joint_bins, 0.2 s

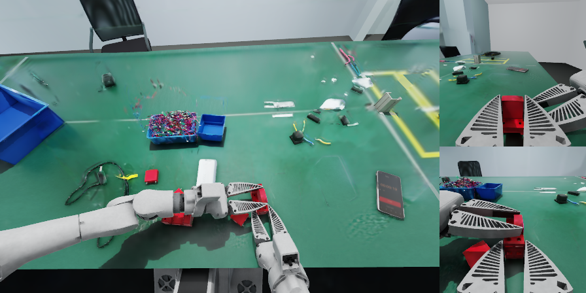R joints -131 -42 2 -142 40 -25 -23, 436 -215 28, 85 15 -50, 17 -99 0, 41. L joints 29 36 100 -84 -56 -18 -19, 474 -207 64, 17 -96 -23, -98 -17 0, 45. Camera 305 -114 630, 53 6 -85, 5 -100 -5

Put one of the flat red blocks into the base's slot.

128 128 128 128 128 128 128 65 127 129 128 125 128 131 129 141
